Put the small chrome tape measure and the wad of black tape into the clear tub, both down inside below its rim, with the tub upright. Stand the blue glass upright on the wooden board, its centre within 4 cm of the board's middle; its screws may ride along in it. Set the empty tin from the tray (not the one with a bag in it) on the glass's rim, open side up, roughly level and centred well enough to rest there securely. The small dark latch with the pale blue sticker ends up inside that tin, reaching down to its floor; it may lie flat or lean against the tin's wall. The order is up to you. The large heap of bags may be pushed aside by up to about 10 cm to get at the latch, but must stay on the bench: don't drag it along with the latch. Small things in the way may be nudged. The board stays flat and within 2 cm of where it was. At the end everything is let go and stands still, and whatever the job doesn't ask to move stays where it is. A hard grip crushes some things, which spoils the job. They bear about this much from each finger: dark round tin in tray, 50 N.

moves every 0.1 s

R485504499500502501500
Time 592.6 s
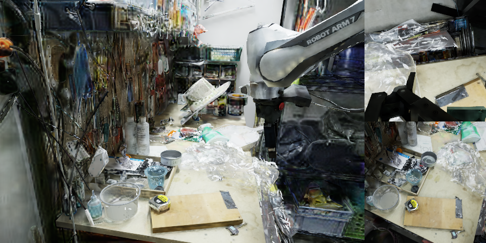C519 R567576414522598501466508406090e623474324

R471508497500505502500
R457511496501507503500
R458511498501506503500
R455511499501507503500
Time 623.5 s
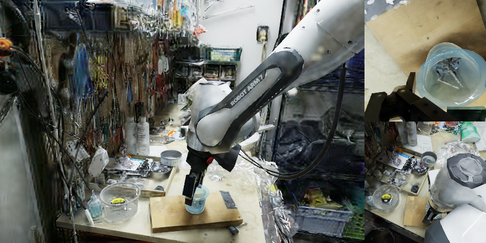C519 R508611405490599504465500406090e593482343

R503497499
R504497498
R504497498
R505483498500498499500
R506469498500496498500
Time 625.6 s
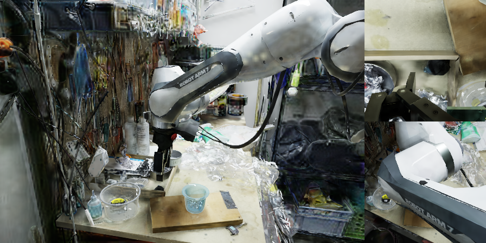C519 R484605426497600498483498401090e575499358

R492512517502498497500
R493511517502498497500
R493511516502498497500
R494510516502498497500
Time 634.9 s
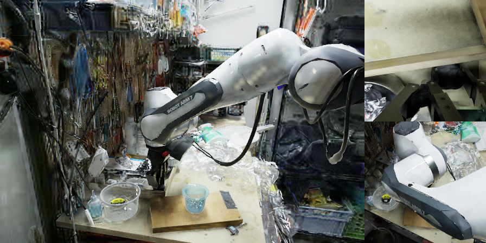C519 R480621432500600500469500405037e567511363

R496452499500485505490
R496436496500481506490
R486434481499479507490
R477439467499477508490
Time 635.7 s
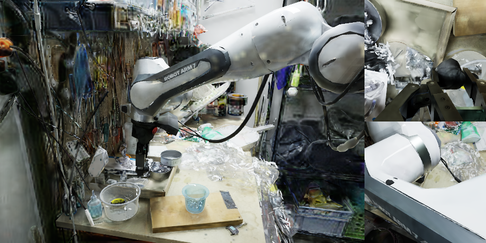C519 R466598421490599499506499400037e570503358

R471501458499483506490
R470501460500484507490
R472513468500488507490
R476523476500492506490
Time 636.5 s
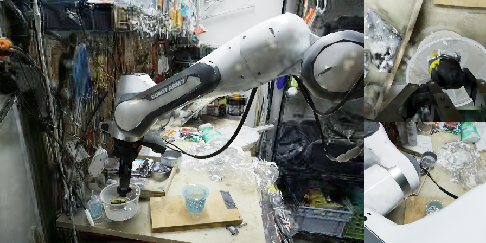C519 R455608407486599496523499403037e565507357

R492514497500499504490
R492512497500499503490
R492509497500499503490
R492507497500499503490
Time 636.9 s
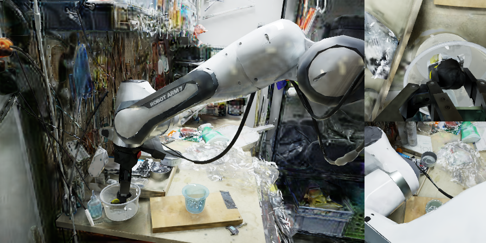C519 R455612406487599495523499403037e564509357

R491506498501499504490
R490506498501499504490
R491506498501499504490
R492507498501499504490
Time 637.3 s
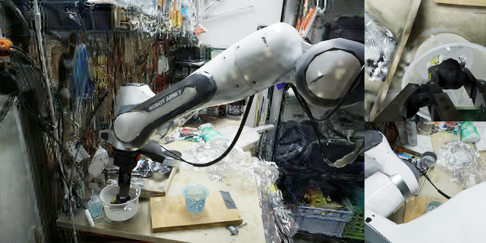C519 R454614406486599495523499403037e564510358

R492504499501499503490
R493502499501499503490
R493500499501499503490
R493498499501499503490
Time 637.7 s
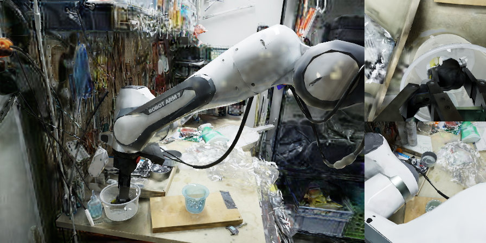C519 R454615406486599495523499403037e563511358

R493498500501499503490
R493498500501499503490
R494499499500499503490
R496499499
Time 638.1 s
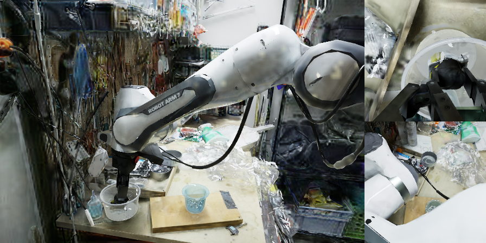C519 R453615406484599496524500403037e563511358

hold
hold
R502500501
R502500501
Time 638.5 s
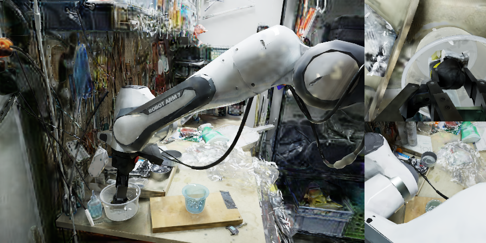C519 R452615406483599496524500403037e563511358

hold
hold
R501501498
R501501498
R501501498
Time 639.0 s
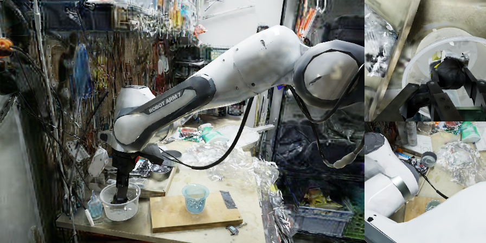C519 R452615406483598495524499403037e564511358

hold
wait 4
R500499500501500500514
R500499500501500500514
R501499500500500500514
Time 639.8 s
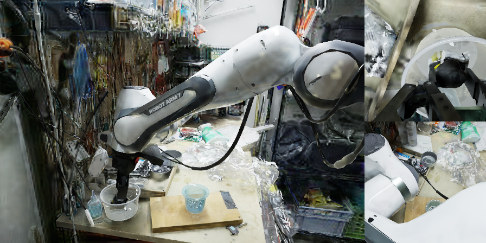C519 R452615406483598495524500403047e564511358

R501499500500500500508
hold
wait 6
R504483500
R507468501
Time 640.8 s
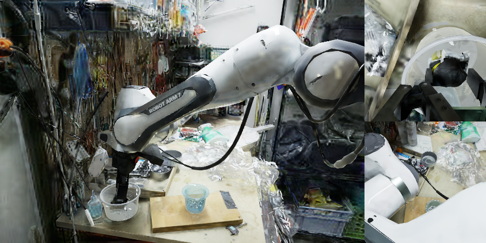C519 R452614406482598496524500403051e564510358

R513451508500502499500
R521440515499504498500
R527451525498510497500
R529467534498515497500
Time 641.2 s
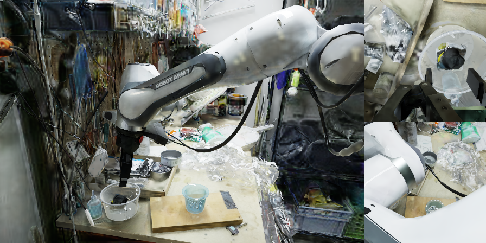C519 R456599412482598498520502402051e568504357

R526484533498517497500
R524497534497519497500
R522501535497520496500
R519501532497519497500
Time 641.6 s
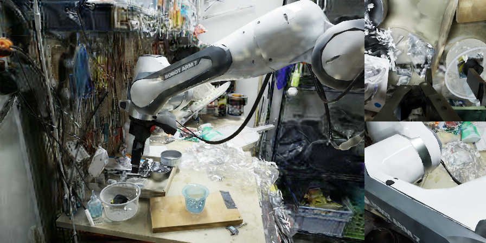C519 R464596424483599501503502400051e571503358

R518499535497520497500
R516498538497521497500
R514498536497520497500
R513499539497520498500
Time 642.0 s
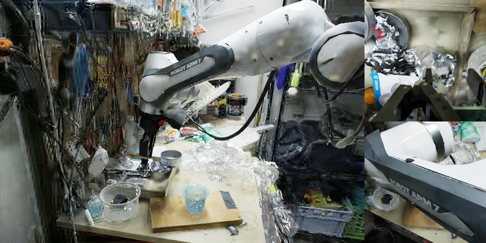C519 R470594434485599504484501401051e572503361

R512501541497521498500
R510503539497519498500
R511504541497520498500
R510504540497520498500
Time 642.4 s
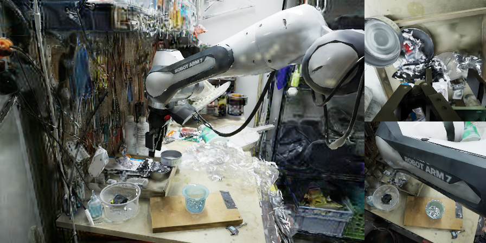C519 R476593446487599506466501406051e572506364

R509503538497519498500
R504504528497514498500
R502504524497512498500
R500504521497511498500
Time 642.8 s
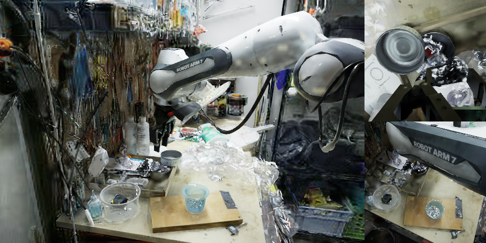C519 R480593454489599507454501411051e572509367

R500504520498511498500
R500504519498510499500
R500505516498508499500
R500505514498507499500
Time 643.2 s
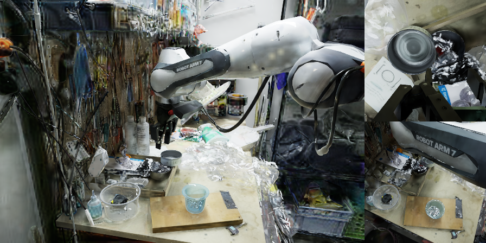C519 R481592459490599507447501415051e571512369

R500505513498507499500
R500504512498507499500
R500504512497507499500
R499504509497506499500
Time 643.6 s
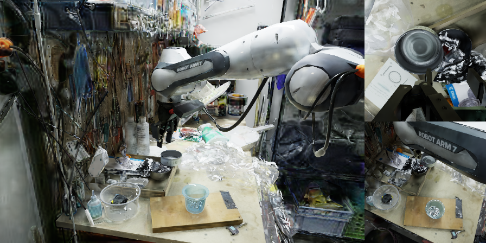C519 R482592462490599508443501418051e571514370

R498505507498504499500
R497506505498503499500
R497506503498503499500
R497505502498503499500
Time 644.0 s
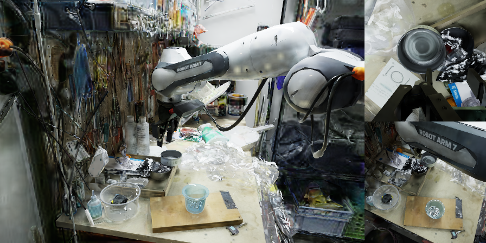C519 R483593463491599507442501418051e570515371

R497505502498502499500
R496503504
R495499505
R495495505
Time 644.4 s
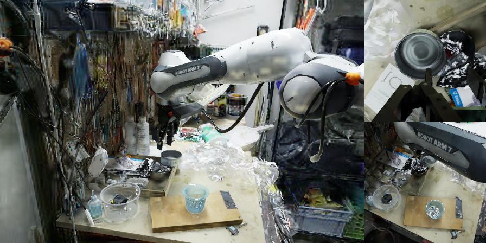C519 R482595463492600505441500419051e569518372

R497492504
R499493502
R500495500
R501499499
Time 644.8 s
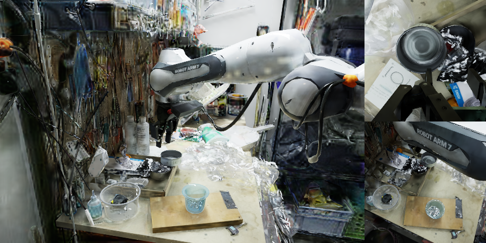C519 R481593464491599506441500419051e569519372

R502501498
R502501498
R502501498
R502501498
R502501498
R502501498
hold
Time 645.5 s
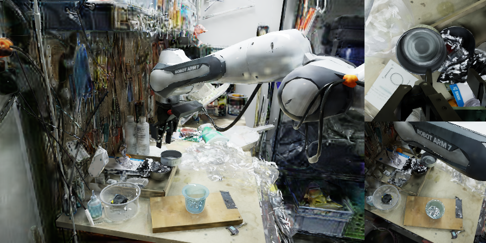C519 R482594463492599506441500419051e569519372

hold
R500498500
R500497500
R500497500
R500498500
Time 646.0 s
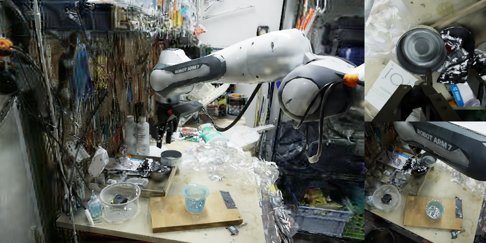C519 R482594463492599506441500419051e569518372

hold
hold
hold
hold
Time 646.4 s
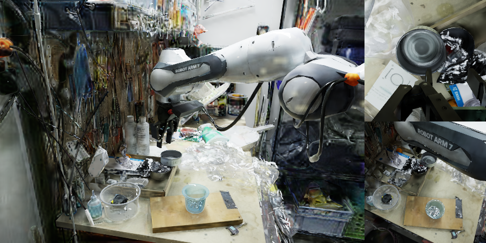C519 R482594463492599506441500419051e569518372

hold
hold
hold
hold
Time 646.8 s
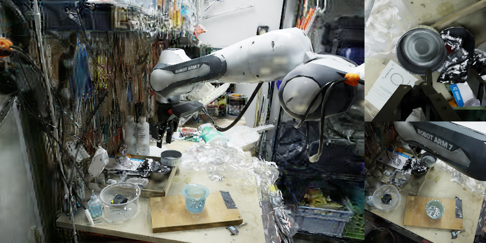C519 R482594463492599506441500419051e569518372

R501506498500500500477
R502512497500500500477
R504523495500500500481
R505528493500500499490
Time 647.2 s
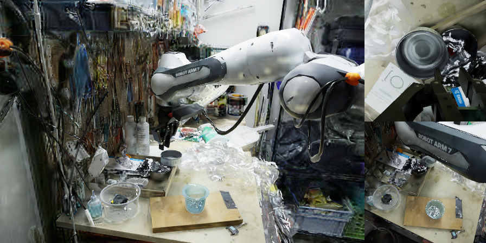C519 R483598463491599506441500420029e570518372

R504524493
R502521494
R500516496
R499514497
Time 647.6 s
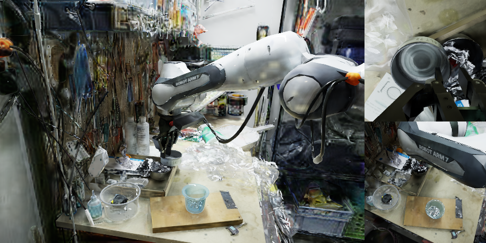C519 R484604462492600506440500420028e569518372

R499513498
R498512499
R497512500
R496512500
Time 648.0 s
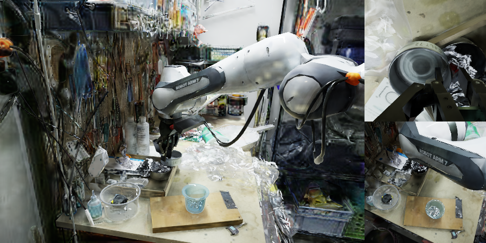C519 R484607462492600506440500420028e569518372

R496513501
R495512501
R495510502
R495508502
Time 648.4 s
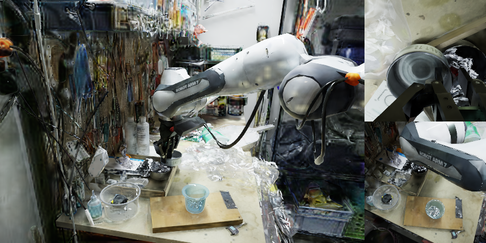C519 R484609461492600506440500420028e569518372

R495506502
R495506502
R495506502
R495505502
R495504502
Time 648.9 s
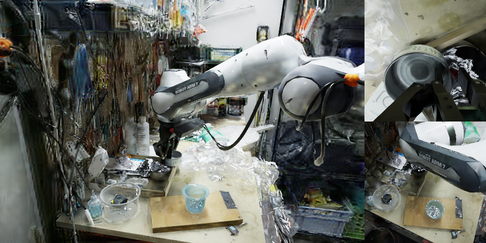C519 R484610461492600506441500420028e569518372

R496501503
R497499503
R499498503
R500499502
